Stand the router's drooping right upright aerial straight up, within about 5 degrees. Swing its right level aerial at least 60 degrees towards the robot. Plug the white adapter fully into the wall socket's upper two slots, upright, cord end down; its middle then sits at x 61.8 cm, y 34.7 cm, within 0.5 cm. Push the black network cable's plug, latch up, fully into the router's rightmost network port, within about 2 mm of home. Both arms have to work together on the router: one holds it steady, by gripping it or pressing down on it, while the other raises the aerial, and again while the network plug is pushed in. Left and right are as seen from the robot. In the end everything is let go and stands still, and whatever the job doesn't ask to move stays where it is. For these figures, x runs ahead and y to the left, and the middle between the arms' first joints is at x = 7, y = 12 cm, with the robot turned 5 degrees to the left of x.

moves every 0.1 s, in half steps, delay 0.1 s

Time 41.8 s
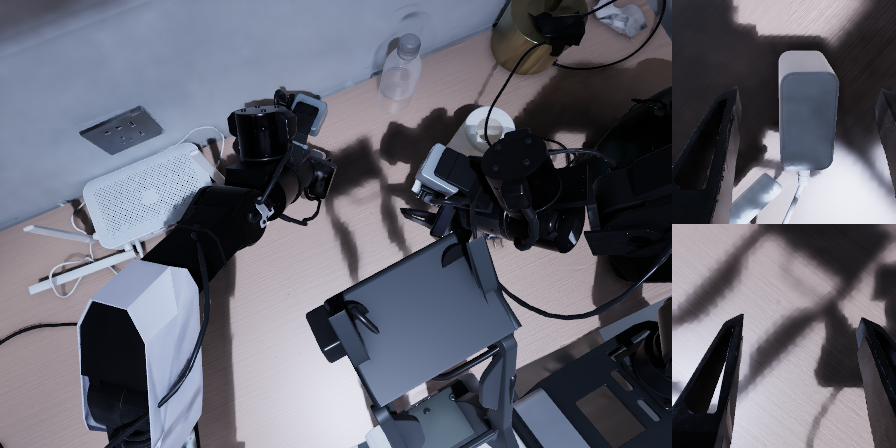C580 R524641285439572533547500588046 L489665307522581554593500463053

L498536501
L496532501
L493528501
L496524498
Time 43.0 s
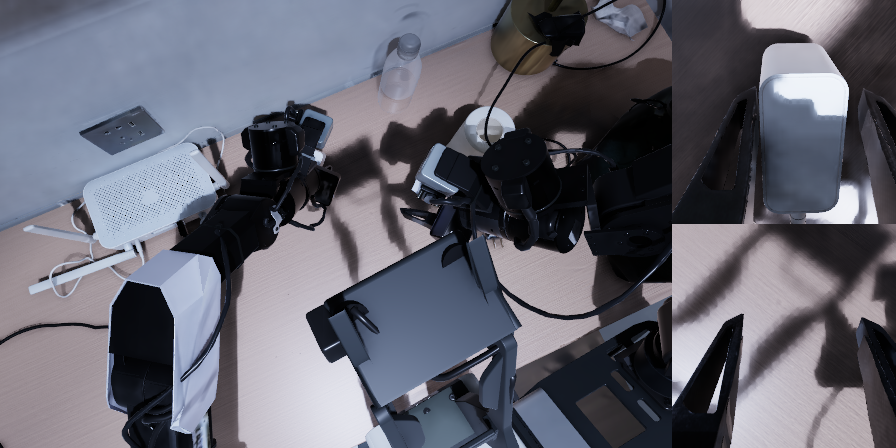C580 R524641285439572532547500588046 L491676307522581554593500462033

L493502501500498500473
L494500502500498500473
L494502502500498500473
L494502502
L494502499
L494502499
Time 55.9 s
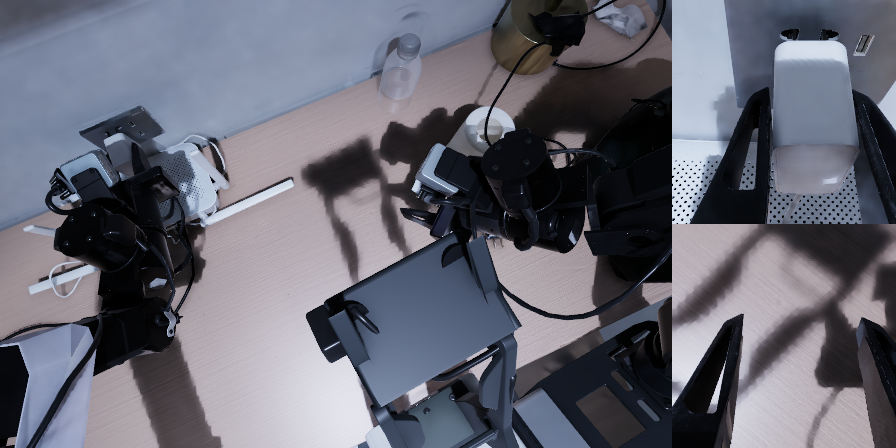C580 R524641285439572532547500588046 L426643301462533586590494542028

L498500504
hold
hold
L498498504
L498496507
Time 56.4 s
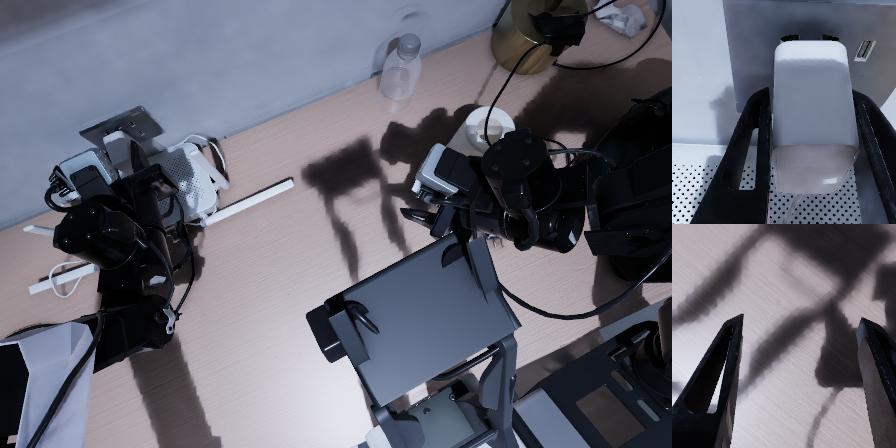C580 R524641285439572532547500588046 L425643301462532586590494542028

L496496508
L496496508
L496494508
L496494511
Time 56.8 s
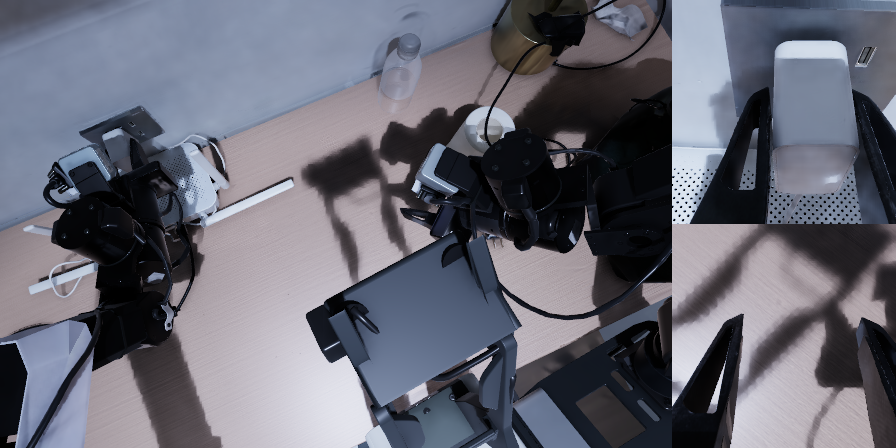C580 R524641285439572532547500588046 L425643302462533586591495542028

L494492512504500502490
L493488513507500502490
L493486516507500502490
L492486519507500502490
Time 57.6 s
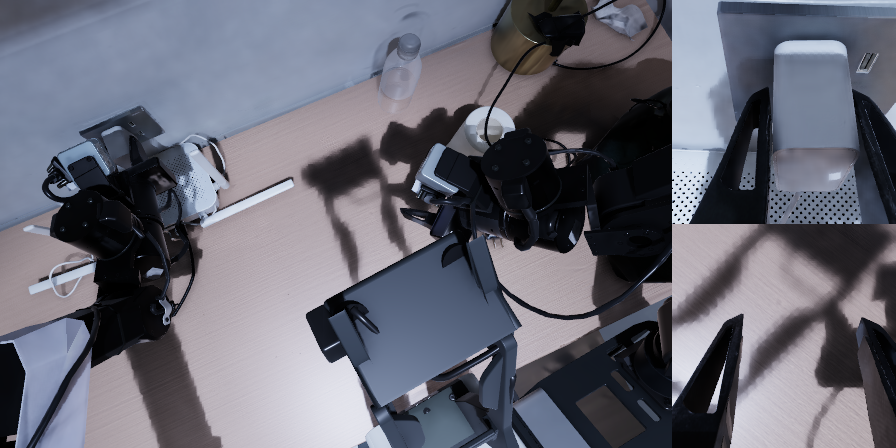C580 R524641285439572532547500588046 L425643303462535586590495542028

L489478524510500502490
L500500500500500500490
hold
hold
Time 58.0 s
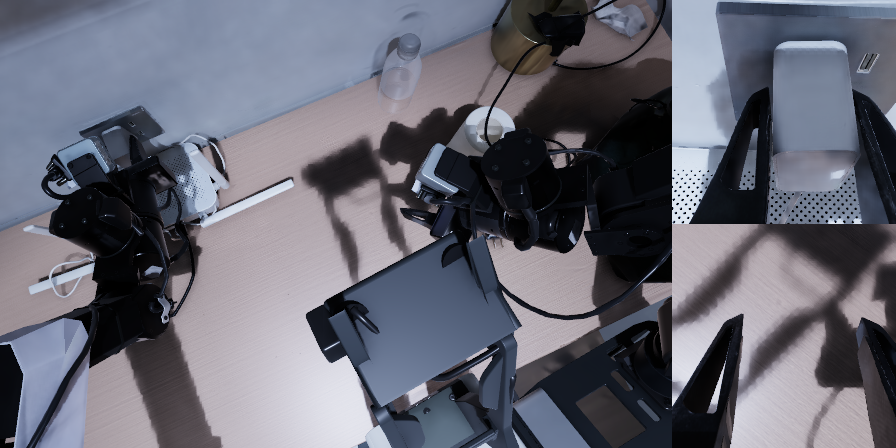C580 R524641285439572532547500588046 L425644303462535585590495543028

hold
hold
L500500503500500500525
L500500503500500500525
L498500501500500500520
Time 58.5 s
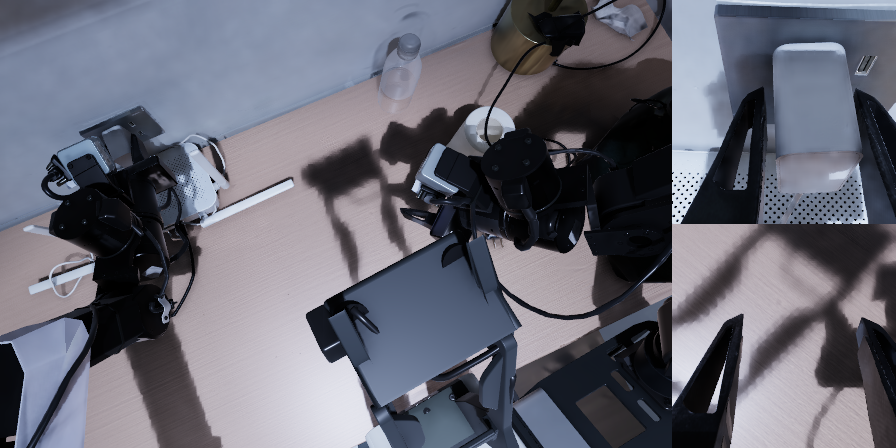C580 R524641285439572532547500588046 L425643304462534586590495542040

L500506497
L500506497
L502504499
hold
L511500473
L521498450
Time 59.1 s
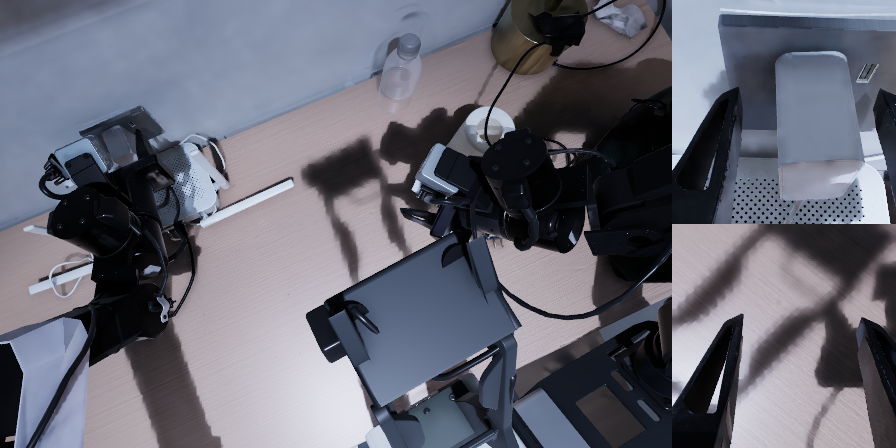C580 R524641285439572532547500588046 L424643303462534586590495542052

L525496439497500500500
L526488440
R474514506500490500505 L515498452495500497460
R448526509499478498505 L504510463488500494460
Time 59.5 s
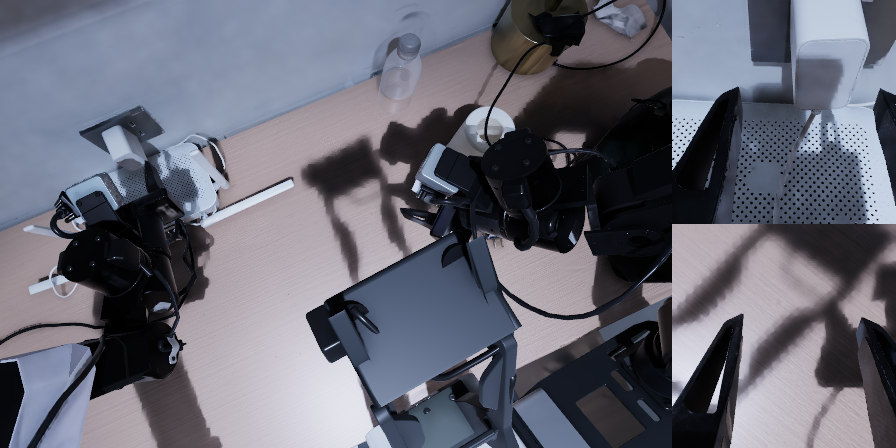C580 R523641285438572531545500589047 L428644292462537585590496542045

R445534511502480496500 L496514473488500494462
R445534514502480496500 L485522476483500495481
R438534512499476496500 L480534478478502492500
R443532515499480496500 L478532482478502492500
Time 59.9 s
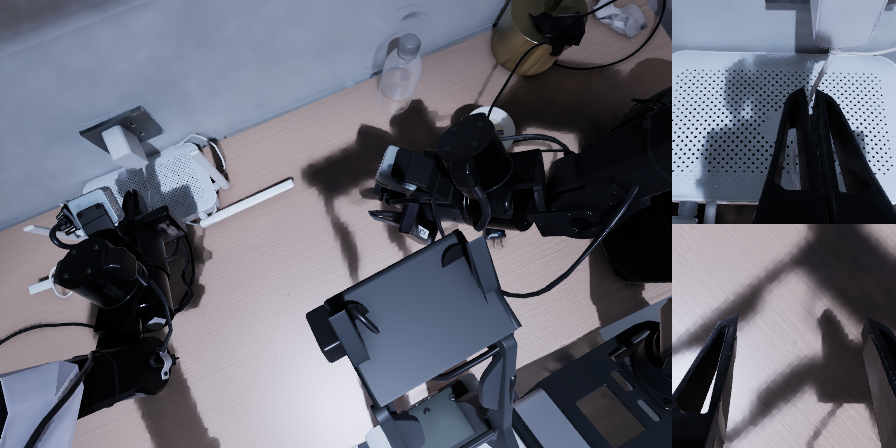C580 R512646287434572521530500595050 L428650286465548580591497542000

R443534515500478497500 L475526485482500494500
R439536514500476497500 L476528486481500492500
R445534514500480497500 L479528486482500494500
R443534513500480497500 L477536490479498494500
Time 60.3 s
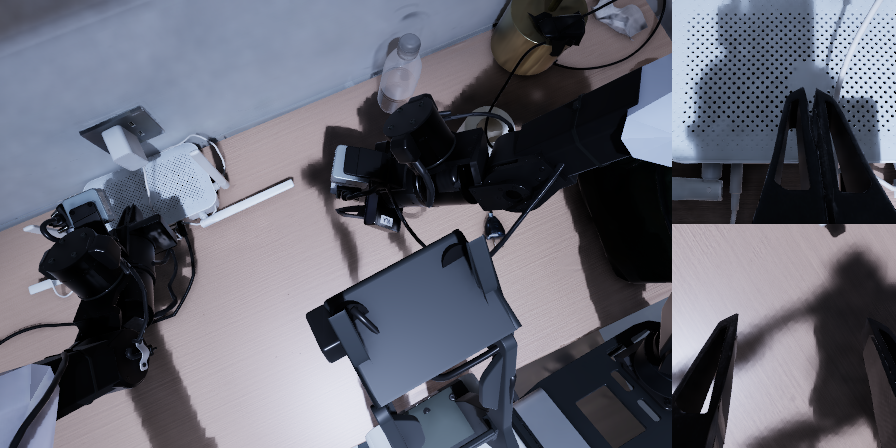C580 R500652289433574510514499599050 L424657283469562572592499540000

R439534514499476496500 L475552492474500490500
R442532514499478496500 L475552495477500490500
R442532514500480497500 L479554496481498492500
R437534515502476499500 L485556504485498494500
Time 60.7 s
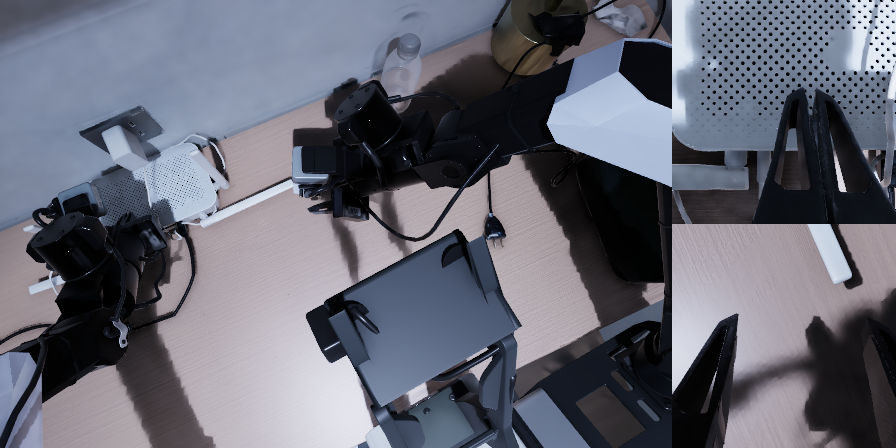C580 R488658290434575498497500600050 L420664281473573562592500540000

R442532514500478497500 L489552506488500494500
R452530513500484497500 L496540501492500496500
R458524511502486499500 L499526498
R465520508502486499500 L499516498
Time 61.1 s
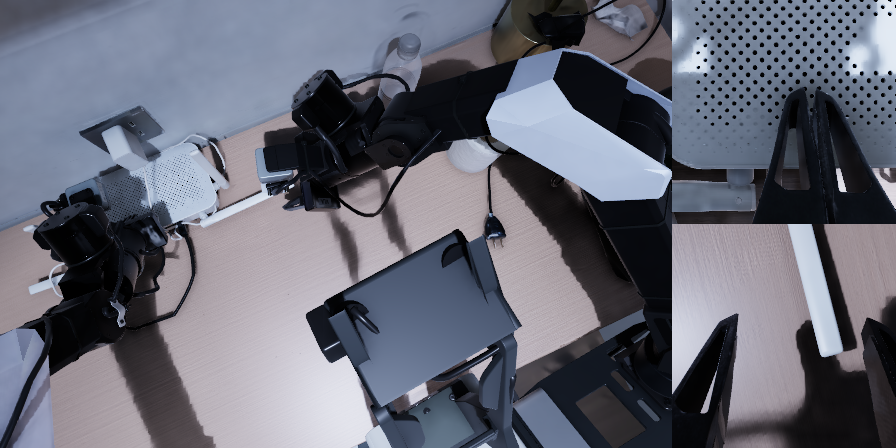C580 R478663292436576489483499598050 L418672282475578557592500540000

R472518507499488498500 L498510501
R478514508499492498500 L498508501
R481512508502494499500 L498510501
R484510505 L500510500
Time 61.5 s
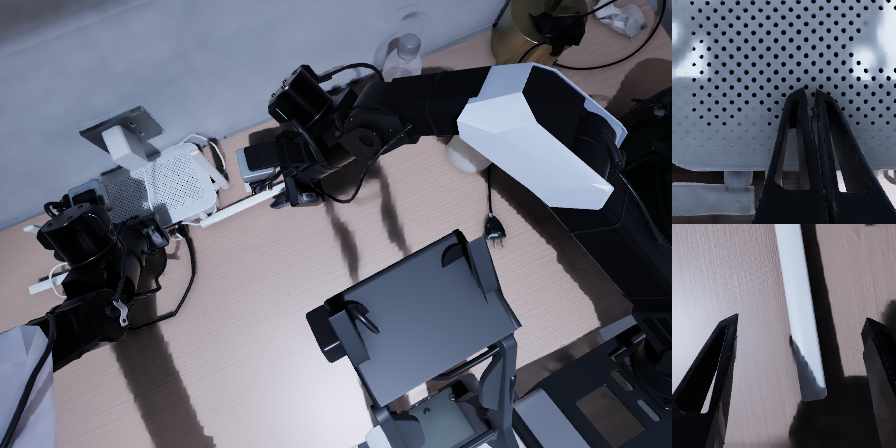C580 R472666293438577484475500597050 L418673282474578557592501540000

R491506502 L500510500
L500516497
L500522497
L500528497
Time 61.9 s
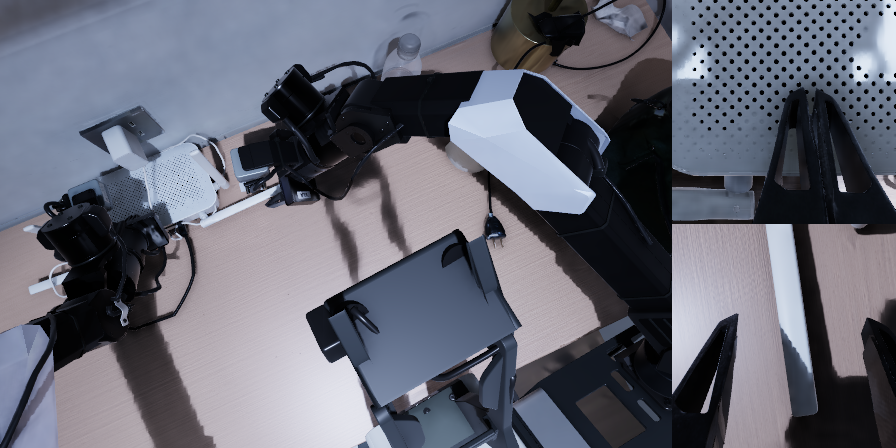C580 R471667294438577484474499597050 L418673283474577558591500540000

L502528496
L502528493
L502528493495500497500
L502526493495500497500
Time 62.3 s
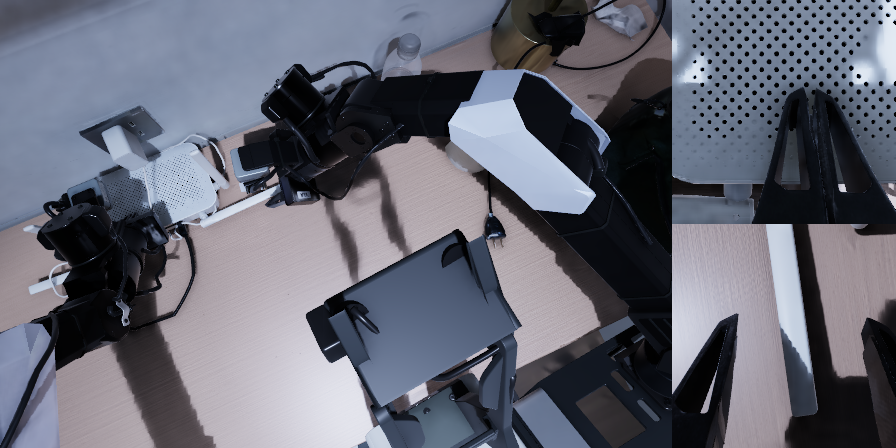C580 R471667294438577484474499597050 L418673283474576559591500541000

L504528492495500497500
L504528492493500498500
L504528492493500498500
L504528492
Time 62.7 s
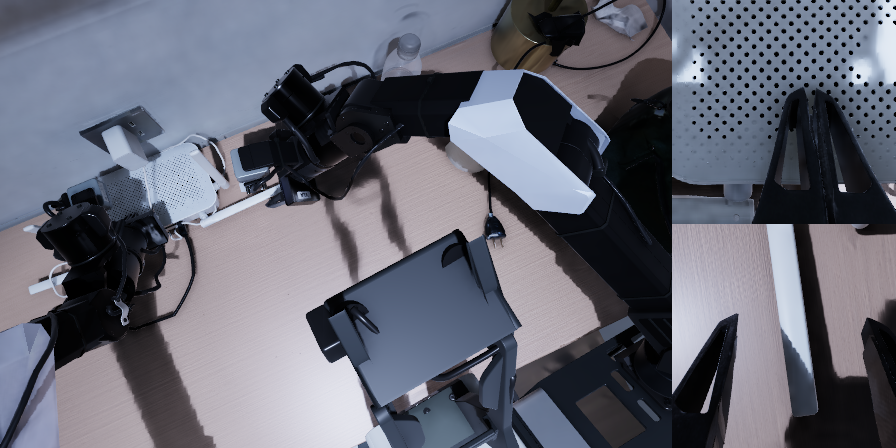C580 R471667294438577484474499597050 L418673283474577559591500540000

L504528492
L504528492
R502526499500498500486 L504528492
R500550497500498500486 L504528492
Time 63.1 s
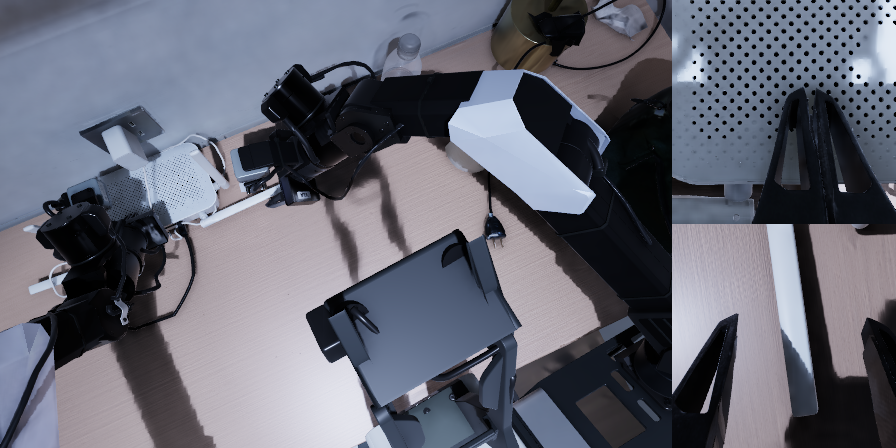C580 R471667294438576484474499596047 L418673283474577559592500540000

R503570497499500498492 L504528492
R506574495 L504528492
R510544481499516498484 L504528492
R513516466499530498484 L504528492
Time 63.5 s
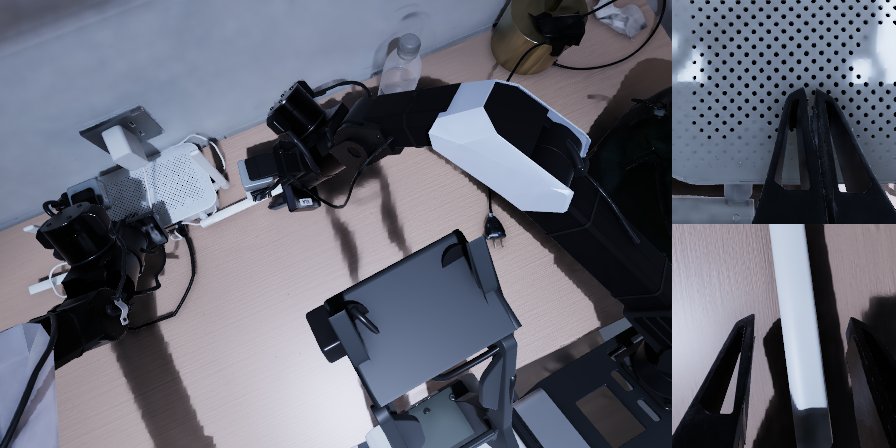C580 R471679293438577485476499597033 L418673283474577559592500540000

R514496447500532500492 L504528492
R509490441498532501500 L504528492
R506496438497532500500 L504528492
R502496439498532501500 L504528492
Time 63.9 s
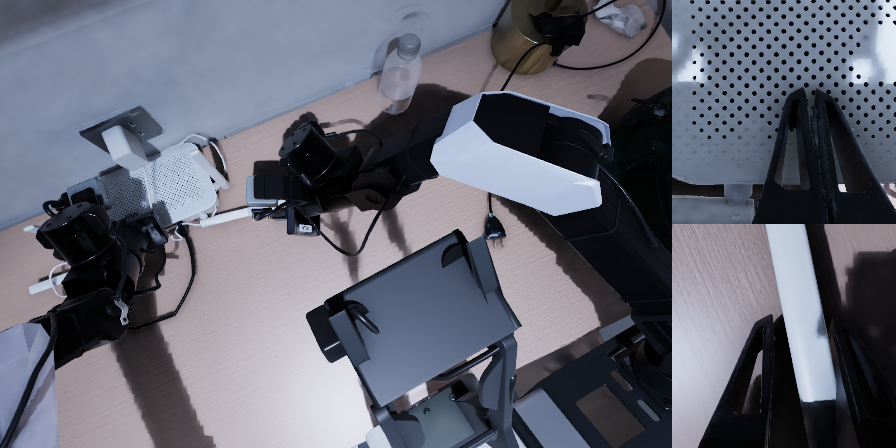C580 R473680287436577502502499600022 L418673283474577559592500540000

R496496438498532501500 L504528492
R492496437498530501500 L504528492
R488496438497530503500 L504528492
R484498439497532503500 L504528492
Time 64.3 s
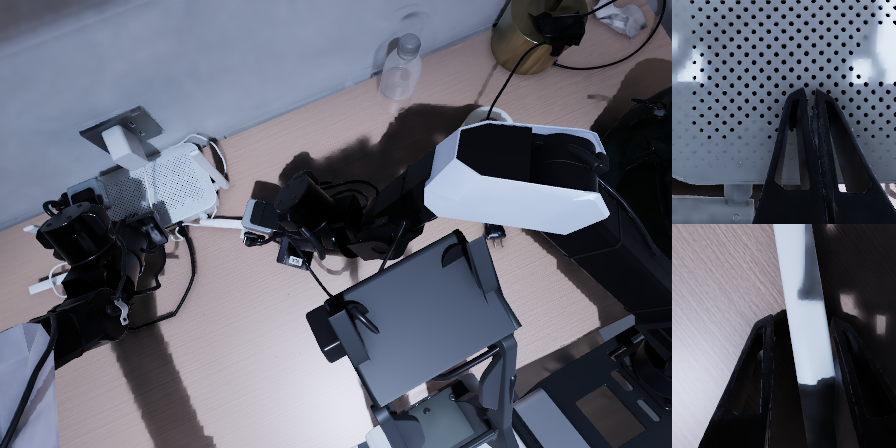C580 R473680278439577519528498596022 L418673283474577559592500540000

R478500441498532501500 L504528492
R475500441498530501500 L504528492
R482500458498516501500 L504528492
R482498465498514501500 L504528492
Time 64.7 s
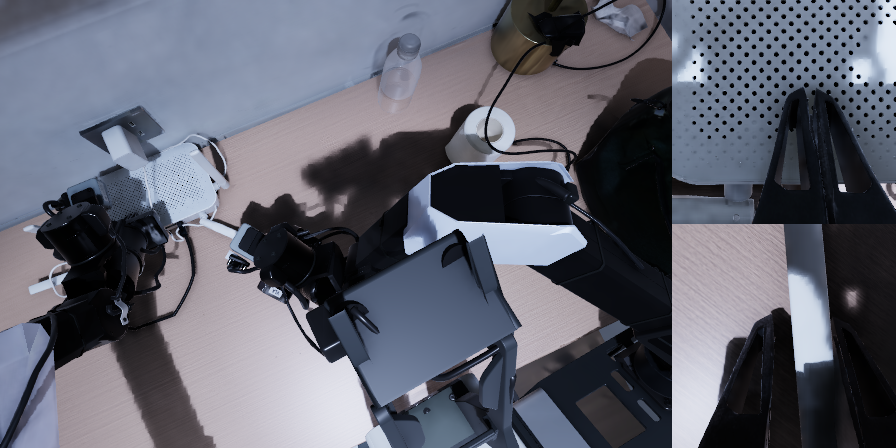C580 R470680269445577532549499587022 L418673283474577559592500540000

R481498474498522501500 L504528492
R478498469500520503500 L504528492
R484498474500510503500 L504528492
R486498480498508501500 L504528492
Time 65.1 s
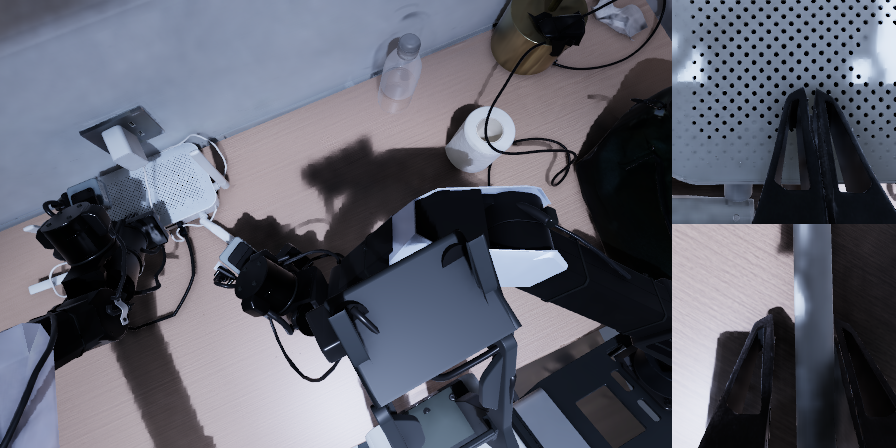C580 R467680265449577539560499580022 L418673283474577559592500540000

R489498486498510501500 L504528492
R486498483498510501500 L504528492
R486498483498512501500 L504528492
R485496484500512503500 L504528492
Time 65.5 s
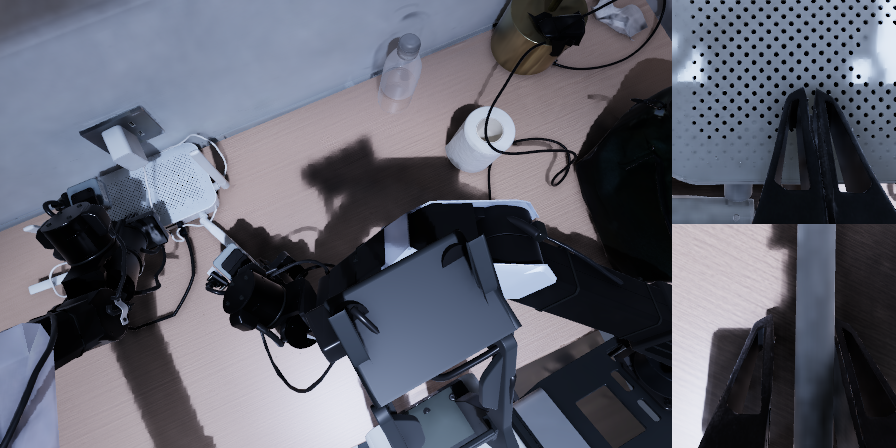C580 R465680263453577543566499575022 L418673283474577559592500540000

R483498483500510503500 L504528492
R489498486 L504528492
R492496491 L504528492
R496496495 L504528492
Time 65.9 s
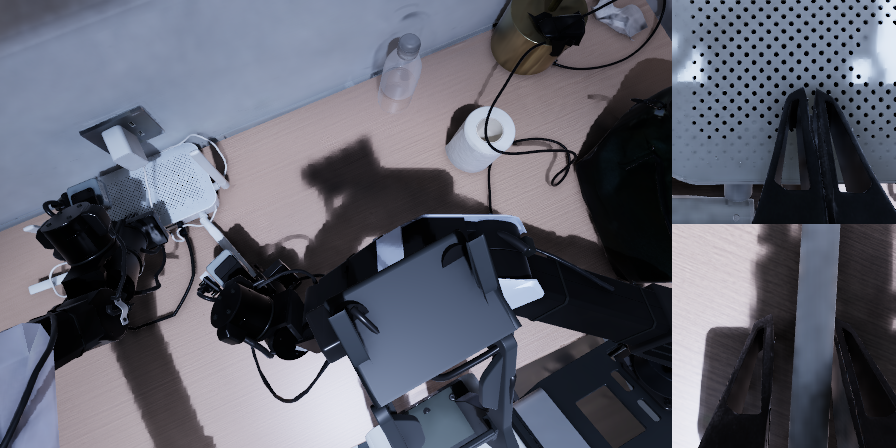C580 R463680262455577546570499572022 L418673283474577559592500540000

R498496494 L504528492
R499496496 L504528492
R498496494 L504528492
R497496497 L504528492
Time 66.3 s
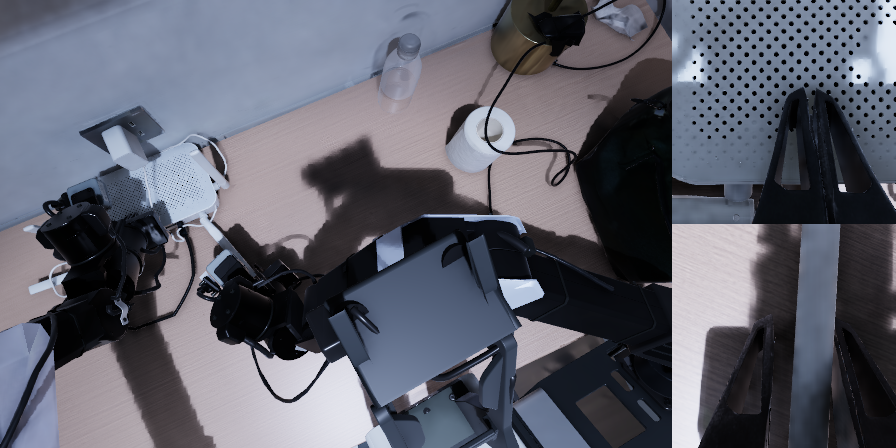C580 R463680262455577546570499571022 L418673283474577559592500540000

R497496497 L504528492
L504528492
L504528492
L504528492
R500500500500500500525 L504528492
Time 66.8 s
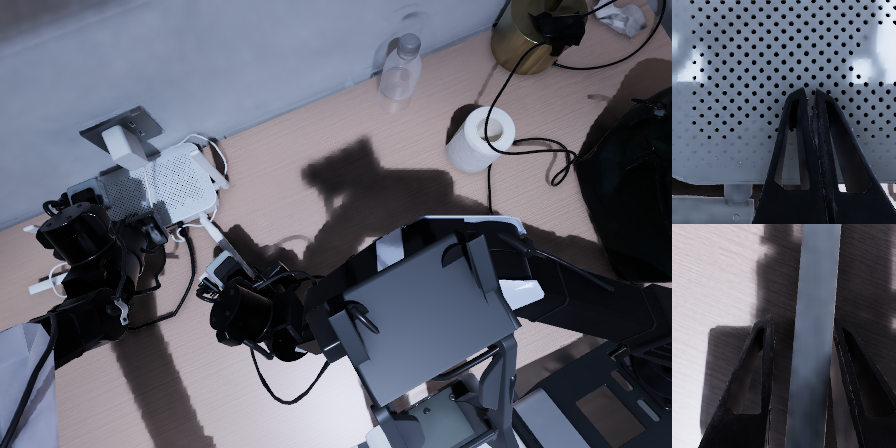C580 R463680261454576545570500571022 L418673283474577559592500540000

R500500500500500500525 L502528490
R501502502500500500513 L504528492
R501502504 L504528492
R503504503 L504528492
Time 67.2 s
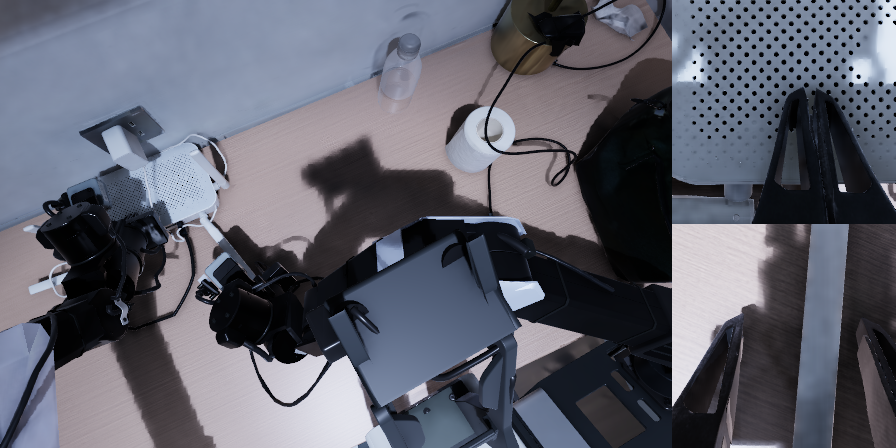C580 R463679260453576545570500572045 L418673283474577559592500540000

L504528492
L504528492
R503470503 L504500489
R503438503 L504472489
R514414504 L507446487500500500540
R525410505 L507426492510500502540
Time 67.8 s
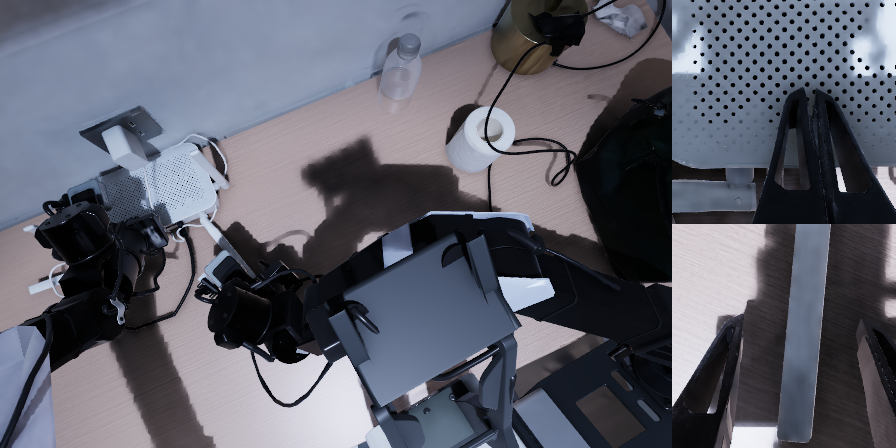C580 R464674261455577545570499572045 L418672281475579556592500540005

R548430508 L510428490517502505540
R560450508 L516440485521504506529
R565456507 L520450476522506508516
R541472503 L516470485514504504506
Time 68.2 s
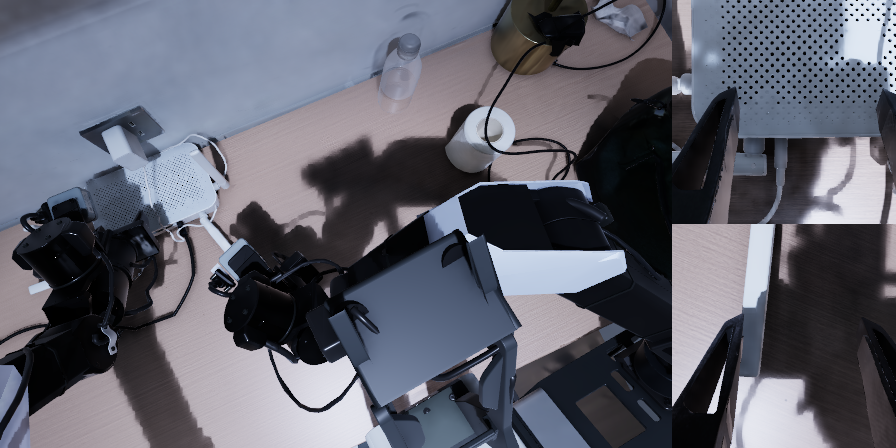C580 R473661263454576545570500572045 L419660278473572564592500539057

R538470505 L517472483514504504500
R551466505 L520462481521506506500
R562456506 L524460473522508505500
R538466505 L516472482515506503500
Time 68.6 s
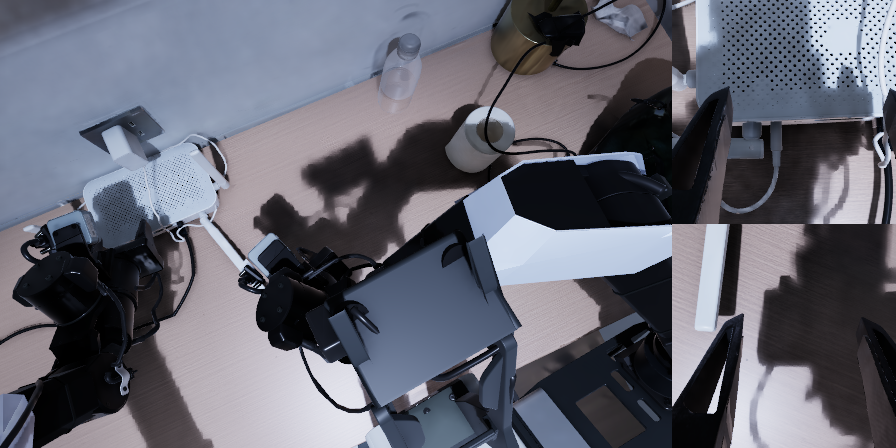C580 R483655264454577545570499572045 L422655274472563573593500536060

R513484503 L516470479517504505500
L518464475522506508500
R502502496 L519466472519506508500
R502502496 L512480483511504504500
